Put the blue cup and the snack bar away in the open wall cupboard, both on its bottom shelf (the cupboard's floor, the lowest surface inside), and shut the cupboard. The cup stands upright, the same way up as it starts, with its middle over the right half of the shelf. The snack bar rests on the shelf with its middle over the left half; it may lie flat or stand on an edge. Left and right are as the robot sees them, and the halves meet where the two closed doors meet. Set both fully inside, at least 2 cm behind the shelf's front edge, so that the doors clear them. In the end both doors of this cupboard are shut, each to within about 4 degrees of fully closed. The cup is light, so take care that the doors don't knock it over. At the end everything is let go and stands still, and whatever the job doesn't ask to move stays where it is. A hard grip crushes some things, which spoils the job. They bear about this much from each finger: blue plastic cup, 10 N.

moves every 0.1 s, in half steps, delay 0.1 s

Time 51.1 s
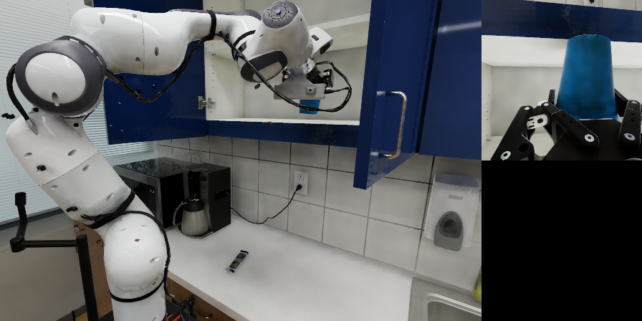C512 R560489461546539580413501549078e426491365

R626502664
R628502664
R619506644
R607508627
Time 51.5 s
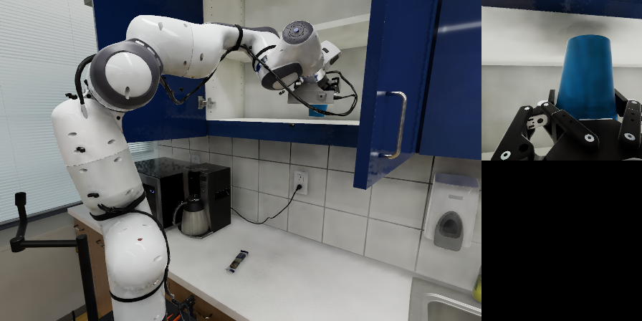C512 R573492480545539580413501549078e441489374

R580516593
R556524564
R534524541
R517522526
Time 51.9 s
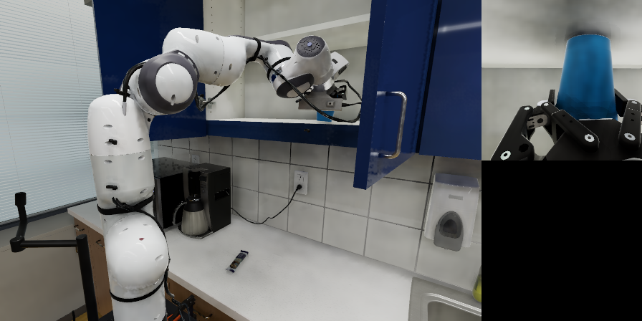C512 R583497491545539580413500549078e454491382

R510510520
R506502518504496498500
R505500516504496495500
R505500516504496495500
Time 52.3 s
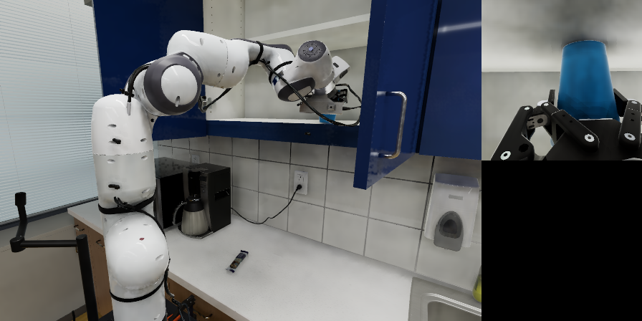C512 R585499492545539580413499550078e456491383

R502500517502496497500
R502502517502496497500
R503502515
R504500511
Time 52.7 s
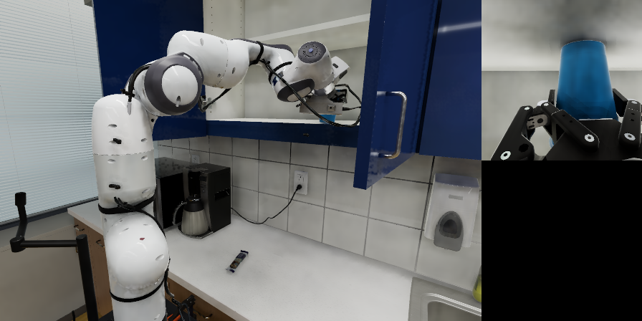C512 R584499493545538581413500549078e456492384

R505498507
R506494502
R504494501
R503496500
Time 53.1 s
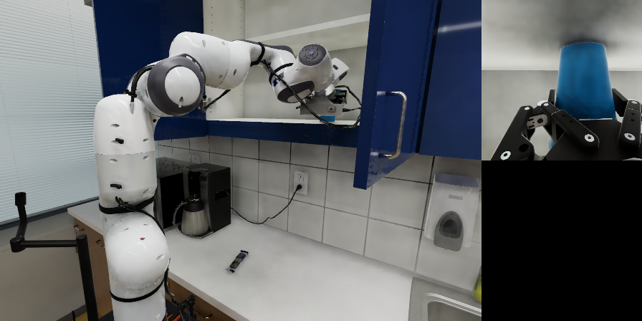C512 R585499494545538581412500548078e457492384

hold
hold
hold
hold
